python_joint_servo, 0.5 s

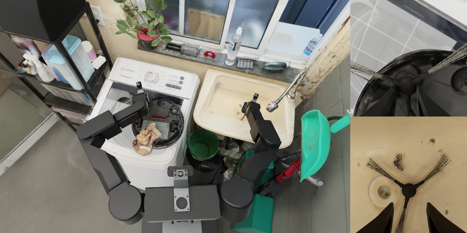R joints -64 39 80 -38 -93 -24 45, 602 -491 -133, 35 -17 -92, -46 -89 -1, 40. L joints 84 -32 -84 94 86 71 -67, 557 177 86, 41 1 -91, 16 -98 6, 24. Camera -96 20 1117, 48 -1 -88, -4 -100 -1
right.servo_j([-1.117, 0.689, 1.403, -0.670, -1.627, -0.416, 0.791])
right.gripper.move(0.040)
left.servo_j([1.467, -0.564, -1.459, 1.637, 1.501, 1.233, -1.162])
left.gripper.move(0.024)

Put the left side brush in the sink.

right.gripper.move(0.041)
left.servo_j([1.494, -0.580, -1.472, 1.655, 1.501, 1.102, -1.176])
left.gripper.move(0.000)
